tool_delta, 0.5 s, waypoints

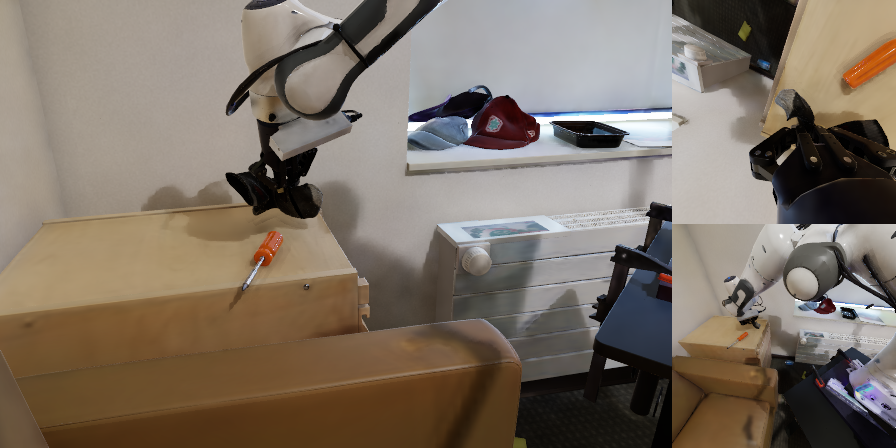R -93 278 900, 1 94 35, -81 22 -55, 14. Camera 341, 0 35 94, 100 1 0

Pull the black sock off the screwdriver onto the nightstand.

R480488507518490509486
